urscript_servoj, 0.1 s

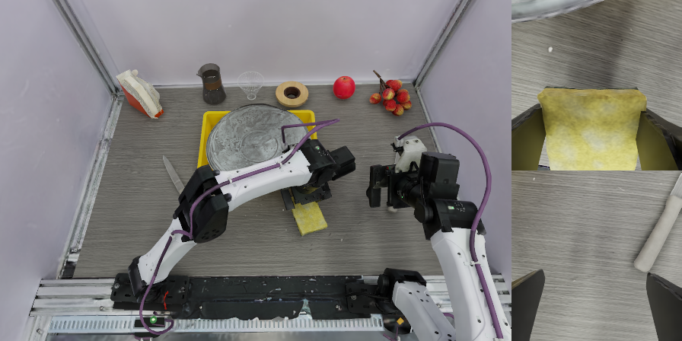R joints -3 48 42 -40 -9 -9, 241 -297 155, 70 12 -70, 17 -99 1, 84. L joints -62 133 123 -77 -19 -81, 237 -90 80, 30 10 -95, 35 -94 1, 64. Camera -115 2 853, 50 5 -87, 5 -100 -3
servoj([-0.0598, 0.8317, 0.7416, -0.6967, -0.1588, -0.1608]) # right
rq_move(0) # right
servoj([-1.0741, 2.3225, 2.1435, -1.3381, -0.3247, -1.4224]) # left
rq_move(61) # left

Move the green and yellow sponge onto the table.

servoj([-0.0648, 0.8181, 0.7508, -0.6942, -0.1974, -0.1804]) # right
servoj([-1.0802, 2.3489, 2.0405, -1.2122, -0.3454, -1.4440]) # left
rq_move(184) # left
